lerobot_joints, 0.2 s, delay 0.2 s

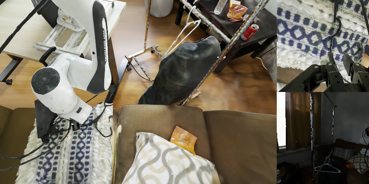R joints -33 47 -31 -115 37 152 -126, 207 -537 242, -10 -4 -99, -59 81 3, 24. Camera 518 -645 900, -13 43 -89, 96 29 0
{"j1.pos": -33.0, "j2.pos": 46.9, "j3.pos": -31.2, "j4.pos": -115.5, "j5.pos": 37.0, "j6.pos": 151.7, "j7.pos": -126.1, "grip.pos": 27}

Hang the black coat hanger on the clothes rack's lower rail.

{"j1.pos": -35.3, "j2.pos": 50.6, "j3.pos": -28.5, "j4.pos": -113.4, "j5.pos": 38.7, "j6.pos": 153.9, "j7.pos": -127.1, "grip.pos": 27}
